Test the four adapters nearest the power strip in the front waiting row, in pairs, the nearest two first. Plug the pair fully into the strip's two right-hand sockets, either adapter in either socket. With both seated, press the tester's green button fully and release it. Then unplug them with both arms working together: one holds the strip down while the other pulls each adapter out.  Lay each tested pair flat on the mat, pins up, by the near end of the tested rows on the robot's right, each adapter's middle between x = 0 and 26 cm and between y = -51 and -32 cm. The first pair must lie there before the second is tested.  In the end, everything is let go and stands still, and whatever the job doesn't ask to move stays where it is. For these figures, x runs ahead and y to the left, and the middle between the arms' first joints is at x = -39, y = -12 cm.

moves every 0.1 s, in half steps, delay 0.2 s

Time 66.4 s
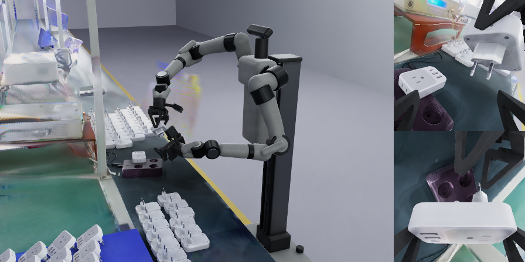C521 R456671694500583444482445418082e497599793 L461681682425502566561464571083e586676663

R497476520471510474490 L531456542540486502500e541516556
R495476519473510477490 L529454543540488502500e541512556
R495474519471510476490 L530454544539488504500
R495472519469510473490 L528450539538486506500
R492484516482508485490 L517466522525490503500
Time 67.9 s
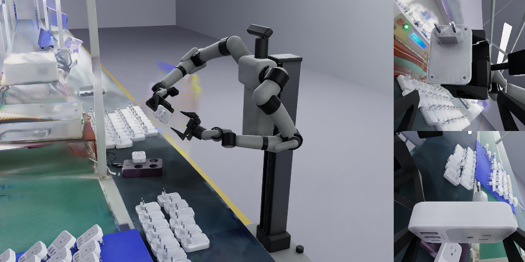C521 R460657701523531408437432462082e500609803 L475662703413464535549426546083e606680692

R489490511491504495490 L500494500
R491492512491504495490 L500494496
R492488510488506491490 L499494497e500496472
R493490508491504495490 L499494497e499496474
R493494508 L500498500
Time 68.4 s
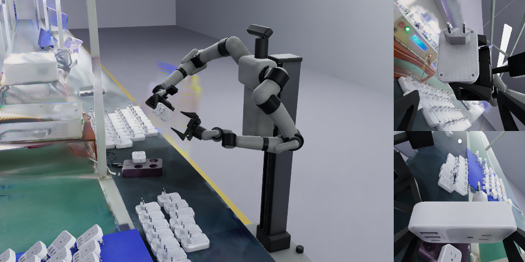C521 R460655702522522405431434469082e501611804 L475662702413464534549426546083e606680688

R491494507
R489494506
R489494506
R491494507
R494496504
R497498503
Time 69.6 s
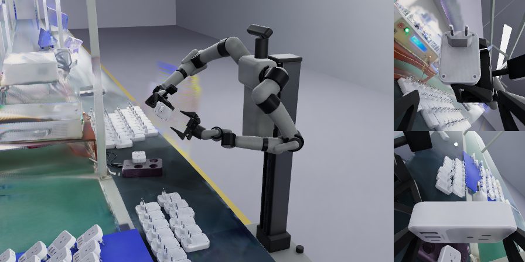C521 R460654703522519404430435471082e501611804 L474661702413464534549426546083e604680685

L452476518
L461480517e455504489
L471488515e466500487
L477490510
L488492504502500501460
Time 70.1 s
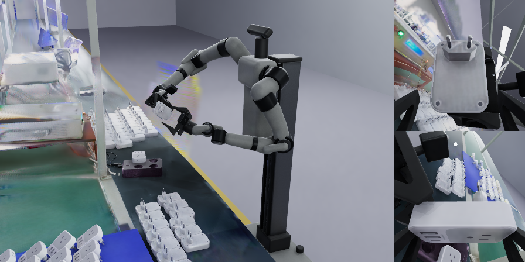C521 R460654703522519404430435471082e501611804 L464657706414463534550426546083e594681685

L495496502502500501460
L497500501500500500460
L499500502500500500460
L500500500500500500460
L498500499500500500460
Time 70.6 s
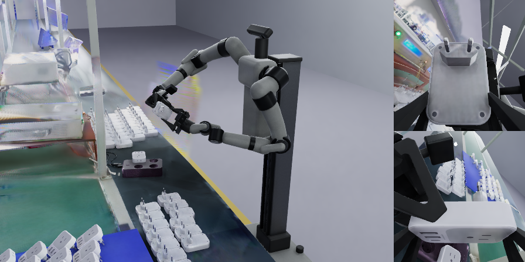C521 R459654703522519404430435471082e501611804 L462656706414463535550426545056e592681684

hold
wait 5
R500500500500500500514
R500500500500500500509
R500500500500500500509
hold
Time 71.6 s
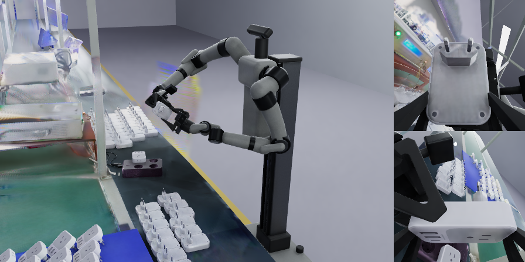C521 R459654703522519404430435471084e501611804 L462656706414463535550426545056e591681684

hold
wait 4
R495502507
R492504516
R480496535
R474488552
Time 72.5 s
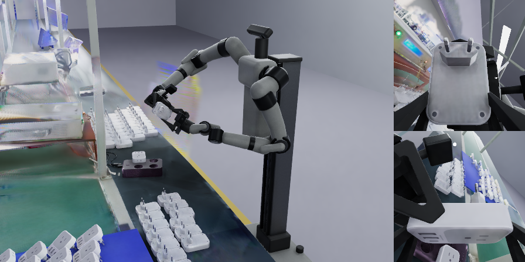C521 R459653704521518404430434472089e501611804 L462656706414463535550426545056e591681684

R474464552
R481446544 Le499498487
R492438533 Le499498485
R497434529 L498502506496500499490
R498434527 L498506512494502498490
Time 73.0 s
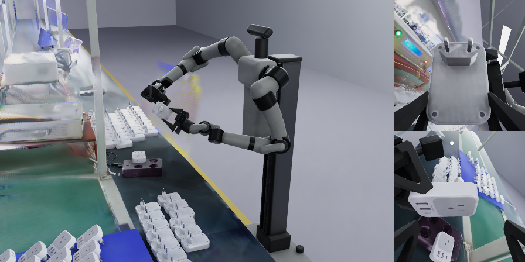C521 R453646715520518404429435473090e504607807 L462656706414463535550426545056e591681684

R498438527 L497510514493502497490
R499442525506498507500 L492522531481504493490
R499444525511496511500 L487534551470508489490
R498460516521494519500 L485538561464512488490
R498482506527494525500 L485538556464510488490
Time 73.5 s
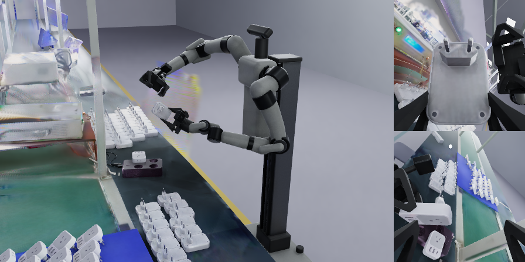C521 R452631721521521404431434471090e508598811 L461658711413468539549429551056e589681681

R504500500530492529500 L486538559464510488490
R504502500530492529500 L485540561463510486490e455486468
R502502501532492529500 L484540558465510486490e451486471
R500500500532492529500 L484534554464510488490
R503500499530492529500 L484538554464510488490
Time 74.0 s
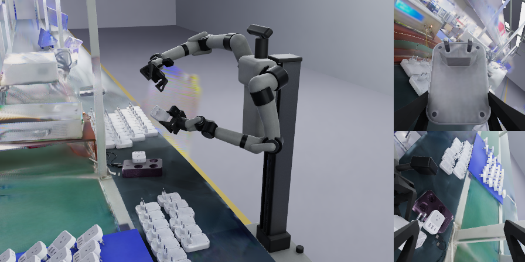C521 R451627723518545413447429452090e510590812 L457667726415492553547442567056e581679676

R503500499529492526500 L483534560463512490490
R502500501529492526500 L480532557463510490490
R499500502530494529500 L482532553464508488490
R503502499530492529500 L481530555464508488490
R502502501532492529500 L482532557464510488490e441486537
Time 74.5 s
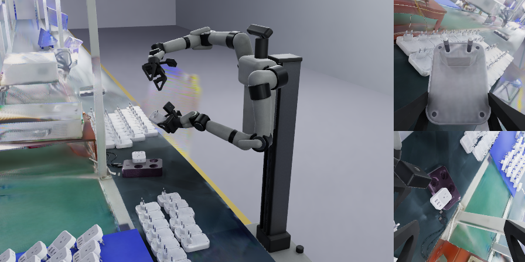C521 R451628723509569428467434433090e513584811 L454678741421520558548460578056e567675674

R501504503530494529500 L482530557465510491490e444486545
R503500499529492526500 L482528557468510490490
R502502501531492527500 L484530558466510489490
R499506502532494527500 L480528557463510490490
R505506498531492527500 L482528557465510491490e448472564
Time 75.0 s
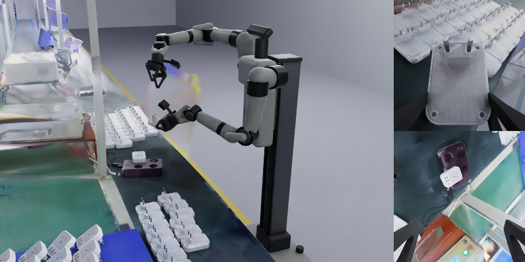C521 R450627724493585447486447417090e515579810 L450687755430546555552480583056e553671683

R503504499530492529500 L482528553467508492490e455472568
R502504501530492529500 L489540545479508492490
R503504499529492526500 L498552533486506492490
R503502497520494516500 L499544513491502496490
R501502498517496513500 L497532507e508506518
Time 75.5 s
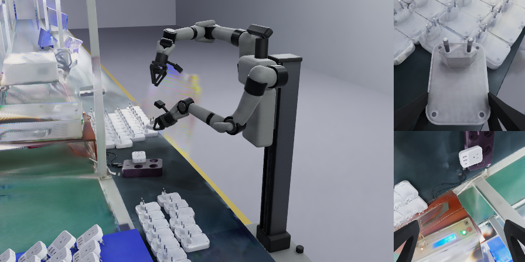C521 R450627725474591469501468405090e517576809 L447697767438565544556498583056e542664695

R499504502516496515500 L497524507e513512516
R503506499517496513500 L505532510
R503504497514496509500 L504534501
R501504496510498508500 L501526498
R503504499508498507500 L500516500
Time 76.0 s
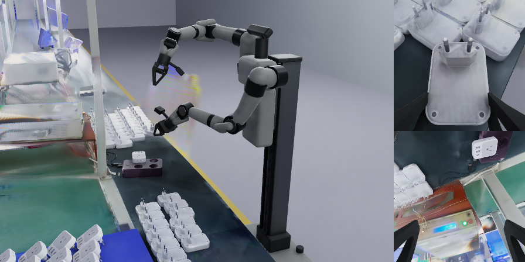C521 R450627725464591480507481402090e517575808 L446705768438566542557501582056e542665698

R502506501510498508500 L500516500
R502504501510498508500 L500514500e510508508
R503504499510498508500 L502514501e511510511
R503502497512496509500 L503512503
R503504499512496509500 L500510504
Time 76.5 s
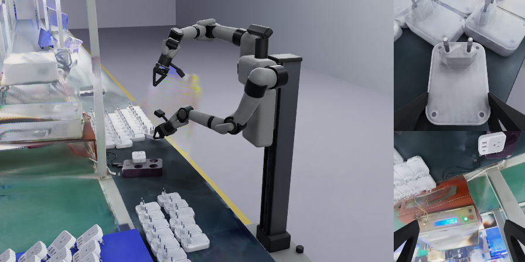C521 R450627725459590485509487401090e516574808 L446709767438567541557502582056e543665699

R503504497510496508500 L497508501
R503504499510498508500 L501508503
R501502498511498511500 L501504503
R503504499508498507500 L500504500
R503504499
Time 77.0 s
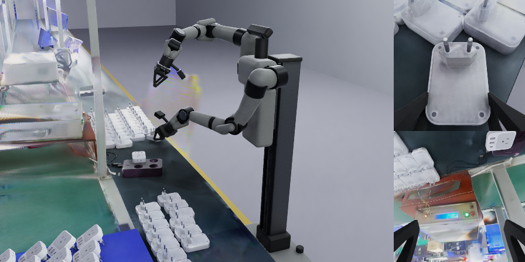C521 R449627725453588491511496401090e516574807 L446710768438566542557501582056e543666700

hold
hold
hold
hold
hold
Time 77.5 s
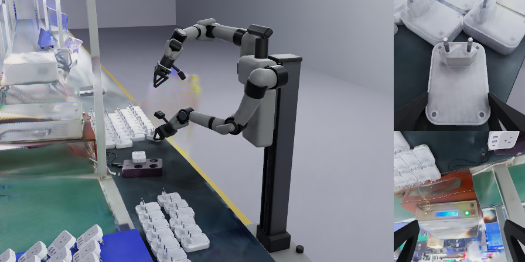C521 R450628725451587492512497401090e516574807 L446710768438566542557501582055e543666700

hold
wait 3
L500504500
L502510501
L502508501
L500506500
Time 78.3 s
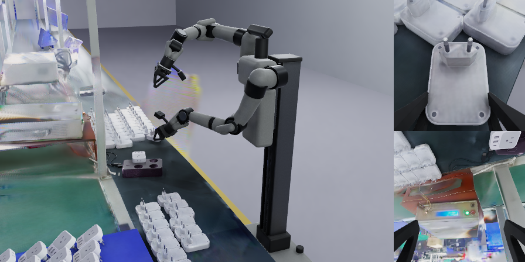C521 R450628725451587493512498401090e516574807 L446711768438566542557501582055e543666700

L499508502
L500508500
L502508501
L499506502
L501506503
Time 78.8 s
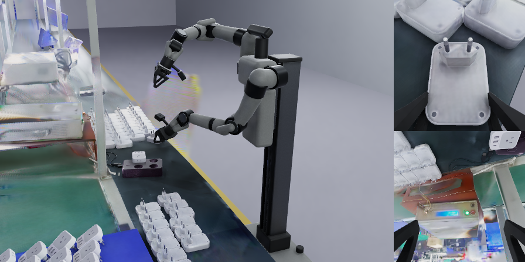C521 R450628725451587493512498401090e516574807 L446713767438566542557501582055e543666700

L501508503
L500500500
L500500500
hold
hold
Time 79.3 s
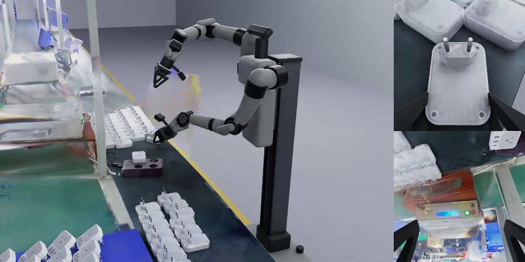C521 R450628725451587493512498401090e516574807 L446714768438565543557501582056e543666700

L500500500500500500515
L500500500500500500515
L500500500500500500514
hold
hold
hold
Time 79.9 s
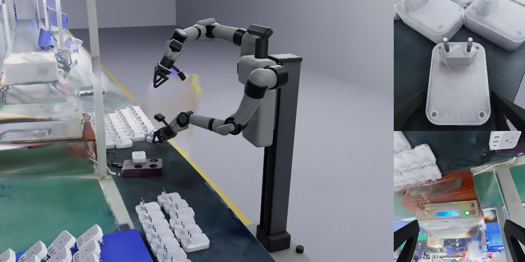C521 R450628725451587493512498401090e516574807 L446714768438565543557501582069e543666700

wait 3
L503488497
L506478496
L514454492
L524444488
L517460489
L514464480497500501460
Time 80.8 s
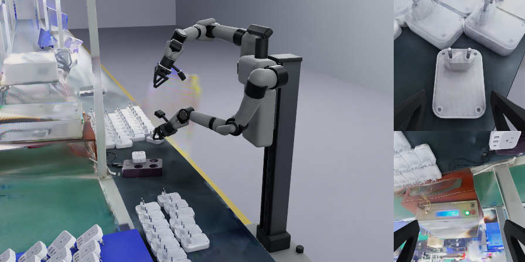C521 R450628725451587493512498401090e516574807 L447707767438565544557500582069e545667699

L519458467498500499460e518514481
L513458471499500502460e516512485
L507476460501504503465
L508496439502506501481
L506502423499504502500
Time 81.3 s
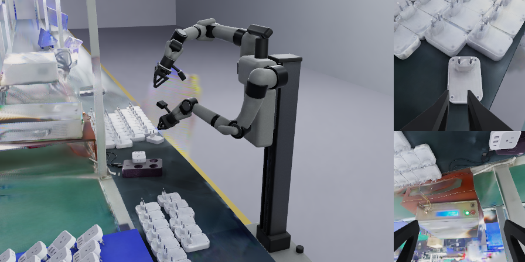C521 R450628725451587493512498401090e516574807 L450694762436563545558500582010e548669694

L503496426500504504500
L502496428503506503500
L499498425503504503500
L499496429502504505500
L500494432504506506500
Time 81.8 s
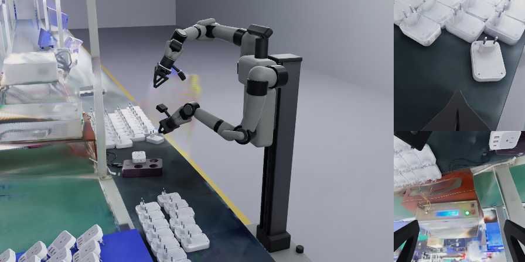C521 R450628725451587493512498401090e516574807 L450694744437561548561499580000e552670680

L499496425502506505500
L500496449
R499504497 L501496451502504505500
R500508494 L500492444506506507500
R498510493 L497494424502504505500
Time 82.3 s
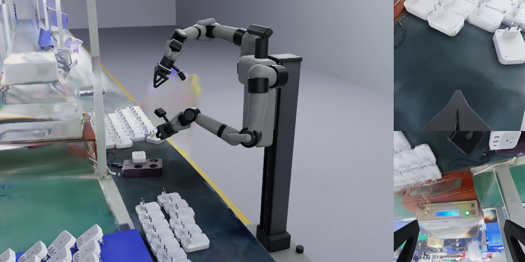C521 R450628725451587493512498401090e516574806 L450692728437558552563500577000e557669668

R498528484 L500498427501506503500
R494544476 L500490434504506506500
R496558471 L498492426504504506500
R497538480 L501496451
R496540477 L503498454503506503500
